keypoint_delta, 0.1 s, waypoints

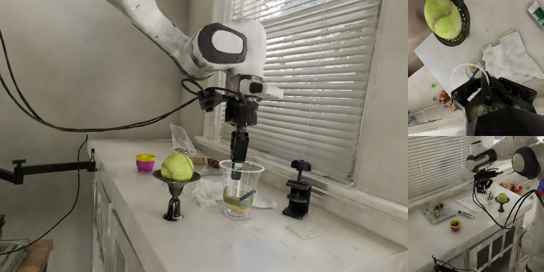R 89 161 608, -1 98 -18, 3 18 98, 7. Camera 241, 1 13 99, 100 -9 0

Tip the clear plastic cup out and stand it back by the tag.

R500500501500499493500501502
